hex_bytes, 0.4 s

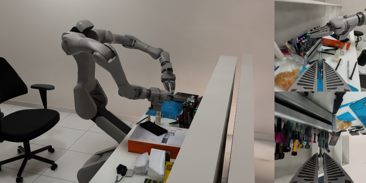R 290 671 1703, 93 24 29, -31 8 95, 15. L 230 693 1871, 8 53 -85, -100 0 -9, 13. Camera 852, 0 34 94, 100 0 0

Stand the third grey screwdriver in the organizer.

802800813800800800FFF800800800800800800FFF
